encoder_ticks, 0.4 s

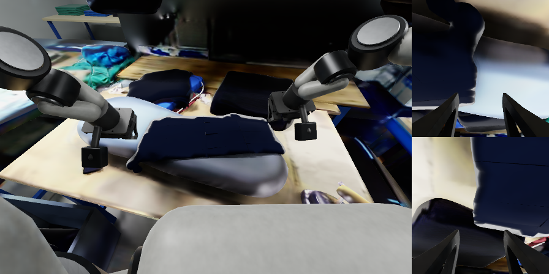R joints -80 72 -72 -121 -47 -44 -50, 433 -167 175, 34 3 -94, -10 99 0, 47. L joints -85 94 -81 -126 -63 -50 -29, 365 278 176, 35 -2 -94, 6 100 1, 47. Torso joints 480. Base. Camera 62 58 492, 68 0 -73, -1 -100 -1
1143,2863,1231,668,1517,1550,1476,47,1078,3116,1131,615,1328,1475,1714,47,480,0,0,2048

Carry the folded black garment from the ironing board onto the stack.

1149,2866,1225,662,1506,1557,1478,46,1086,3114,1127,615,1314,1483,1724,46,480,0,0,2048
